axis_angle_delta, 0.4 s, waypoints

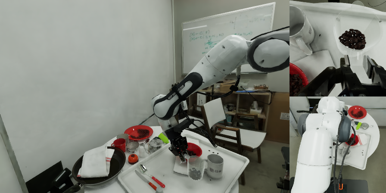R 578 -43 144, -51 11 -85, 20 98 1, 27. Camera 385 552 639, 55 -79 -26, -83 -55 -7

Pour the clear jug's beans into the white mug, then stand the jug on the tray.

position: 0.2 -0.3 0.0; rotation: -0.76 -0.31 0.57 0.8; gripper: 0.0
